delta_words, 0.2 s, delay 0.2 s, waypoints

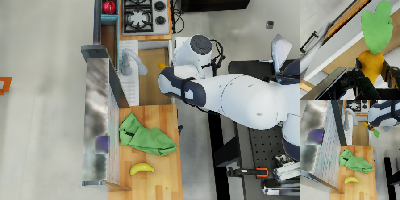R 92 1072 492, -18 97 17, -65 1 -76, 29. Camera 1148, 0 94 33, 100 0 0

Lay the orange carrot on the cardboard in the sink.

R left 30 down 20 away 60 ccw 1 tipleft 1 close 29
